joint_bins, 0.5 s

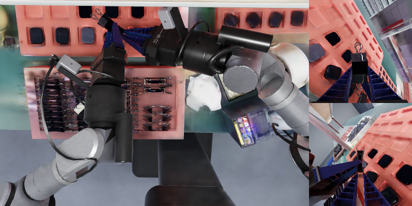R joints -43 -24 46 -85 -91 32 -102, 403 165 200, 25 92 -28, 66 -38 -65, 14. L joints -4 43 -34 -137 -20 68 -29, 412 197 201, 88 5 -47, 42 -53 74, 34. Camera 368 92 788, -22 0 -97, 1 -100 0

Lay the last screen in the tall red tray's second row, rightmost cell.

140 112 133 102 145 120 150 0 128 128 128 128 128 128 128 50
